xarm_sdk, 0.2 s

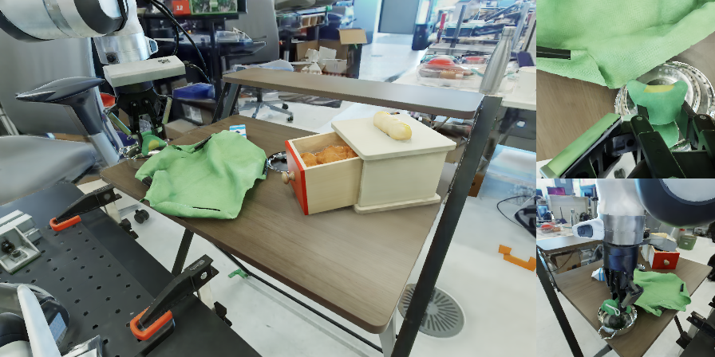R 489 268 52, 2 0 -100, -99 11 -2, 31. Camera 239 -361 315, 60 61 -52, 70 -72 -4
arm.set_servo_cartesian([488.6, 267.9, 51.6, -179.1, 0.1, -96.2])
arm.set_gripper_position(302)

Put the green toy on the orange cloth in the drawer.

arm.set_servo_cartesian([495.4, 208.6, 128.4, -179.9, -0.2, -99.7])
arm.set_gripper_position(0)
